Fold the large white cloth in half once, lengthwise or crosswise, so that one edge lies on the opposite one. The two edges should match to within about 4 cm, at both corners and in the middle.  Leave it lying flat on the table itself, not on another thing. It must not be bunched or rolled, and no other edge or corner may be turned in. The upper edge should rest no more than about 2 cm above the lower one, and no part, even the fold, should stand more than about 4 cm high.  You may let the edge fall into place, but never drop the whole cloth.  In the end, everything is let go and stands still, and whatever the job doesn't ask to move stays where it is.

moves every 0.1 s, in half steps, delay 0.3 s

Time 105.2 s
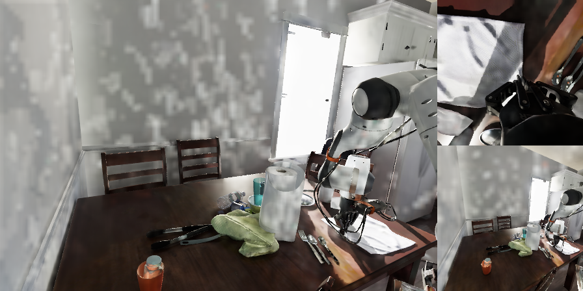C513 R646640468500600503409501459009e614493390

R495486479492500498491
R493490479492500498491
R496490478492500498491
R497490483494502499491
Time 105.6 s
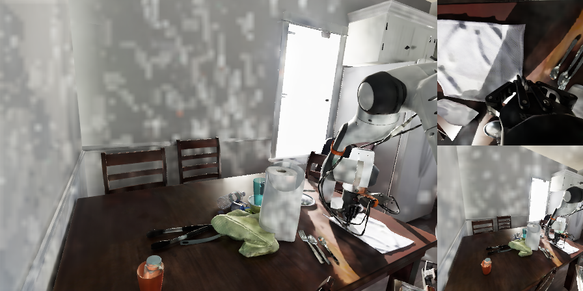C513 R647634469499600504409501459009e615490387

R497490487
R498492490
R499494493
R499498493
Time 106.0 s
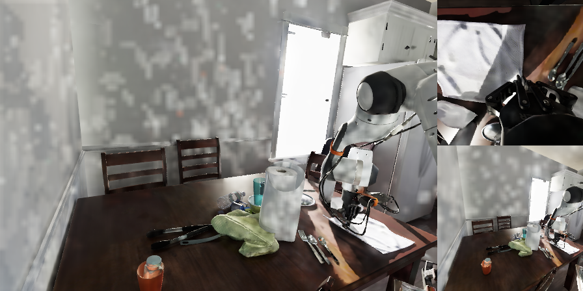C513 R647634467500600500409500458009e614490387

hold
hold
hold
hold
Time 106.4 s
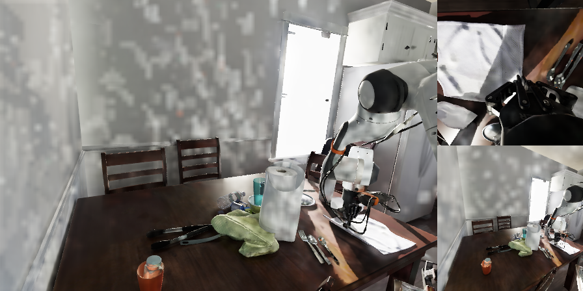C513 R647633466500600500409500459009e614489386

R500500504
R500500504
R500500504
R500500504
R500500504
R500500504
R510478507
R519456512
R539428520500502500491
R553406524500504500491
R569402533
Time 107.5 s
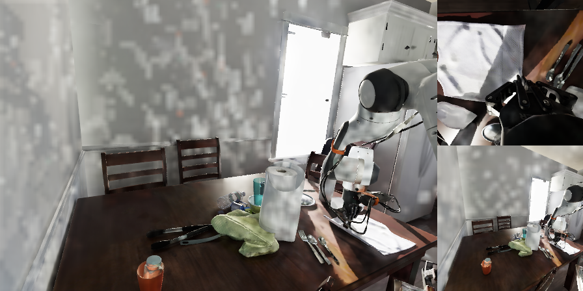C513 R647632466500600500409500459009e615488385

R579404535499504502491
R582424537
R586444539498504504491
R575464533
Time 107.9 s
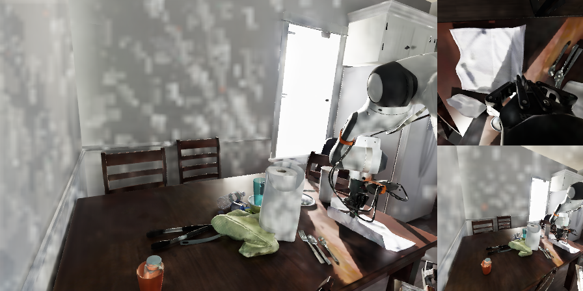C513 R655620470501600501408501460009e617485381

R578478537
R585488541496498500491
R579496542
R587508546
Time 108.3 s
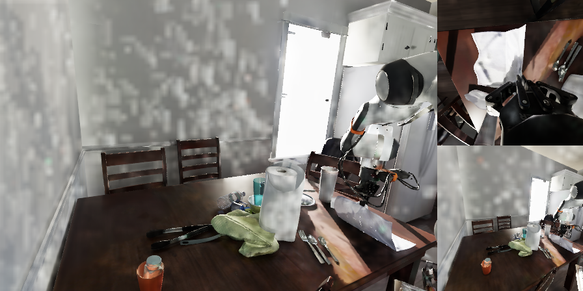C513 R666609474500600502407500464009e621484380

R589518550
R583522549
R583532553498496504491
R579540556
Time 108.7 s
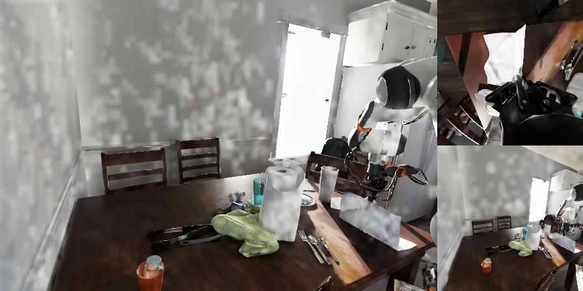C513 R678606478501600501406501465009e625487384

R570542556499498506491
R570554556499498506491
R569562558502498505491
R562562554502496505491
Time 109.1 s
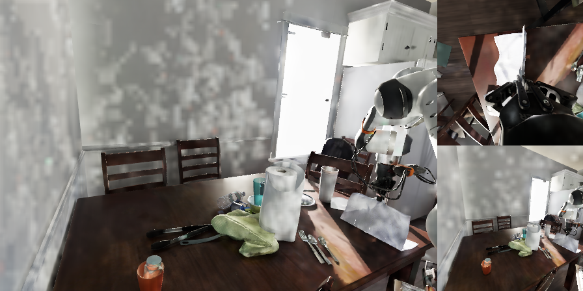C513 R690608482502600500406502465009e629493390

R561572553501496507491
R559580552501496507491
R553576549503496508491
R548586547503496508491
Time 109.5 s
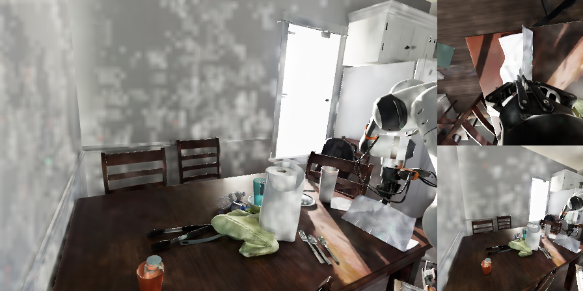C513 R701613486503600499406503467009e634501397

R545594545503496508491
R536590543503496508491
R529594539503496508491
R522596536504494509491
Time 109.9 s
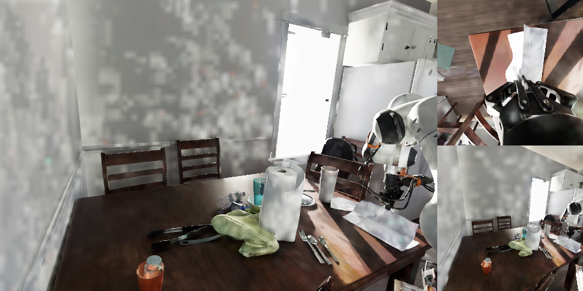C513 R709623490503600499405503467009e640511402

R515588532504494509491
R511578528505494507491
R509560527505496507491
R505546525508496506491
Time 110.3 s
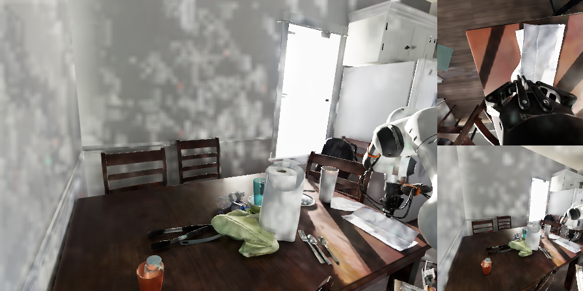C513 R713634492503600497405502468009e644520405

R503534526508496506527
R503524524508496506527
R503520524508496506526
R503520521508496506517
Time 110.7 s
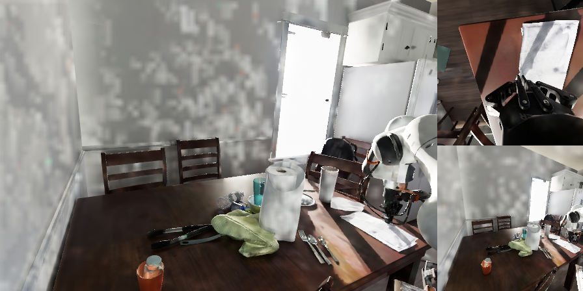C513 R714641492502600496406501467009e646526407

R503520520508496506508
R503522517508496506500
R504520515506498505500
R505514512
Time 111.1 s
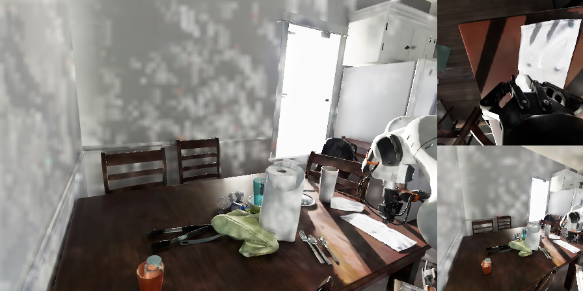C513 R714641493502600497406501467036e647527407

R504506509
R501500507
R498496504
R496496500
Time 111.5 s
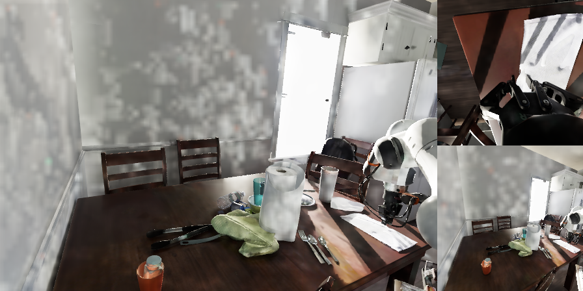C513 R714644495500600500406499466036e648529407

R497478496
R496458494
R491420491498500499513
R485386486498500499513
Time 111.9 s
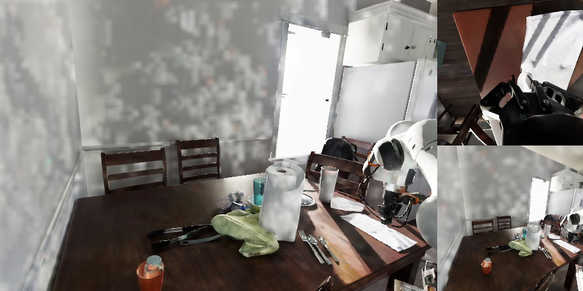C513 R714644496500600500406500465036e649530407

R473362473496500500524
R459354457493500501515
R444358442490500502526
R434366431488502501519
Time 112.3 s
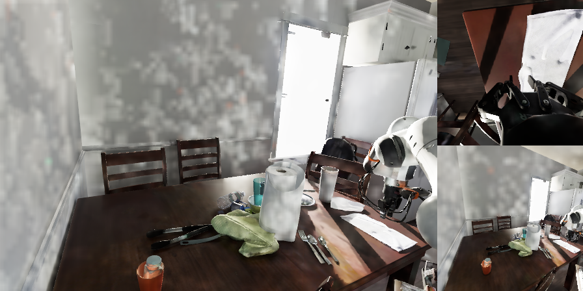C513 R715635499500600504406502465048e648526406

R432392425488502501523
R435412425488504501515
R452448431488506501513
R467474436488506501505
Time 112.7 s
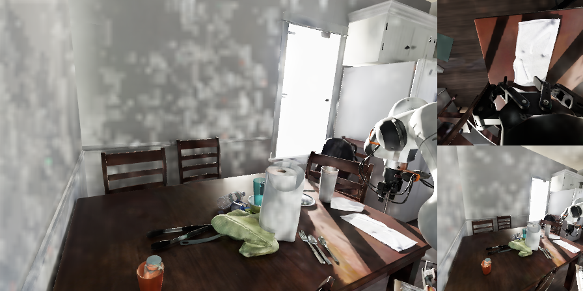C513 R710615499500600505407502464075e643513402

R481492444488506501500
R489500447487506498500
R490500453487506498500
R490496457490506497500
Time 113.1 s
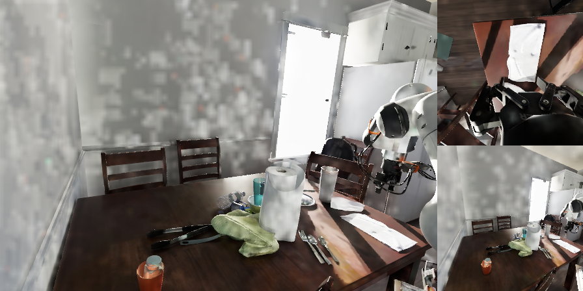C513 R704606496499600505407501463088e639505398

R489494463492504498500
R489494472494504499500
R494496481
R497500492
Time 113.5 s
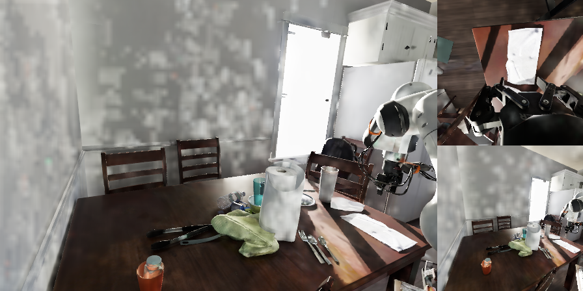C513 R704607493500600502407501464088e638503398

hold
R504504502
R504504504
R504504506
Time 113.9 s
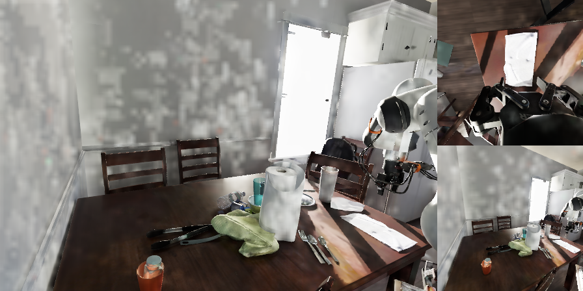C513 R702605490500600500406500466088e637501396

R504502506
R504502506
R504502506
R504502506
R504502506
R504502506
R504502506
R504502506
R504502506
R504502504
R503502504
hold
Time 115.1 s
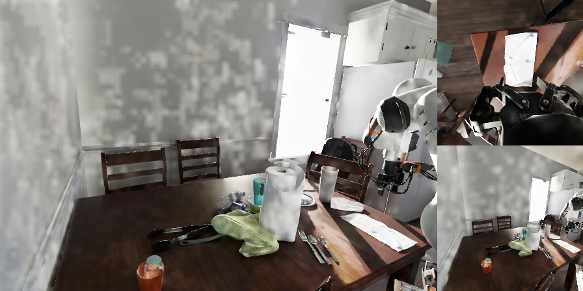C513 R702606490500600500406500466088e637501396

hold
hold
hold
hold
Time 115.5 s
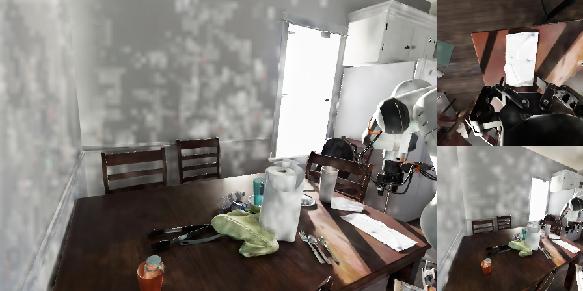C513 R703606490501600500406500466088e637502397

done
